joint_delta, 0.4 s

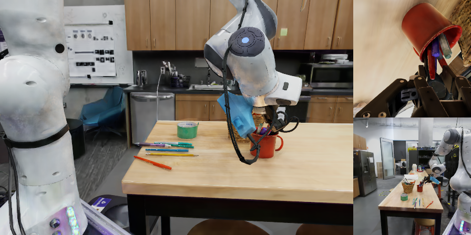R joints -36 4 1 -135 95 152 -77, 511 -311 126, 74 3 -68, 44 73 52, 27. Camera -199 -513 337, 76 60 -27, 62 -79 -1

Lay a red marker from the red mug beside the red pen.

R496534499524523472455499
